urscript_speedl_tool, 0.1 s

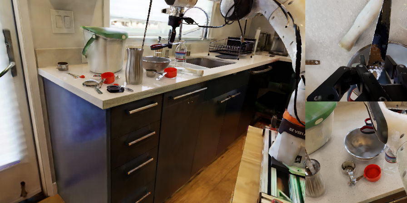R 112 118 1279, -8 99 9, 4 9 -100, 33. Camera 273, 2 35 94, 100 -7 0

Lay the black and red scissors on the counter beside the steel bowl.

speedl(in_tool([0.080, -0.070, 0.011, 0.05, -0.09, 0.29]), a=5)
rq_move(255)
